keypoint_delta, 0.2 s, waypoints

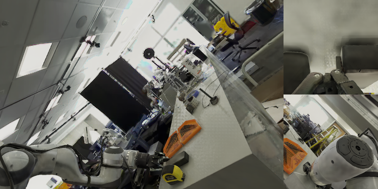R -223 386 753, 63 73 -26, 39 0 92, 48. Camera 408, -8 7 99, 66 75 0

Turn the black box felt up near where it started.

R505500513522494535491494461
